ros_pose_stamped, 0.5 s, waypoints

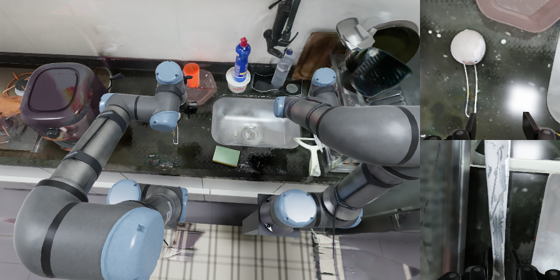R 451 -453 37, 5 -24 -97, -12 96 -24, 27. L 349 134 158, 10 -1 -99, 19 -98 2, 54. Camera -125 -11 1005, 40 2 -91, 6 -100 0
right_pose: {position: {x: 0.4513, y: -0.4533, z: 0.0369}, orientation: {x: -0.064, y: 0.991, z: -0.120, w: 0.016}}
right_gripper: {position: 0.0272}
left_pose: {position: {x: 0.3486, y: 0.1338, z: 0.1583}, orientation: {x: 0.994, y: 0.095, z: 0.050, w: 0.007}}
left_gripper: {position: 0.0537}

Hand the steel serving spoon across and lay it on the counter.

right_pose: {position: {x: 0.4482, y: -0.4579, z: 0.0224}, orientation: {x: -0.059, y: 0.991, z: -0.120, w: 0.008}}
right_gripper: {position: 0.0270}
left_pose: {position: {x: 0.3485, y: 0.1341, z: 0.1576}, orientation: {x: 0.994, y: 0.094, z: 0.052, w: 0.008}}
left_gripper: {position: 0.0542}
